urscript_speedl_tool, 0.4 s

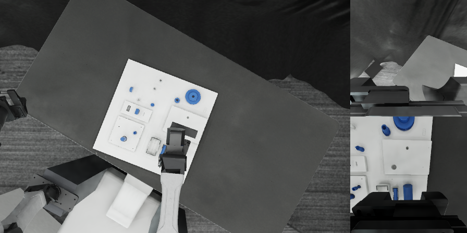R -5 1126 -104, 7 99 14, 94 -2 -34, 25. L -528 973 91, -10 67 73, 99 3 11, 74. Camera 1194, 0 100 5, 100 0 0

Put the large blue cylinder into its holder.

speedl(in_tool([-0.006, -0.004, 0.030, 0.00, -0.01, 0.00]), a=5) # right
rq_move(89) # right
speedl(in_tool([0.000, 0.000, 0.000, 0.00, 0.00, 0.00]), a=5) # left
rq_move(0) # left
